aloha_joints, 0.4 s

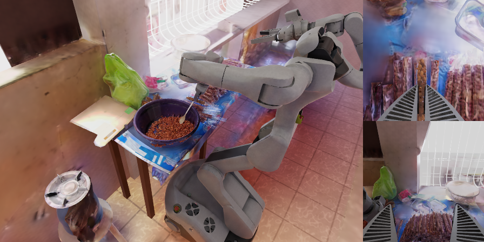R joints -135 -11 136 -168 141 -68 -6, 272 -331 429, 93 -1 -36, 0 -100 1, 119. L joints -7 12 112 -98 -163 -11 58, 504 -135 65, 33 -17 -93, 7 -98 20, 11. Camera -62 892 916, 41 -63 -66, -84 -55 0
[-0.120, 0.201, 1.952, -1.717, -2.836, -0.192, 1.018, 0.09, -2.363, -0.190, 2.378, -2.937, 2.456, -1.193, -0.106, 0.99]

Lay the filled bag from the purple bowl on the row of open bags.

[-0.120, 0.182, 1.982, -1.696, -2.840, -0.206, 0.984, 0.07, -2.363, -0.190, 2.378, -2.937, 2.456, -1.193, -0.106, 0.99]
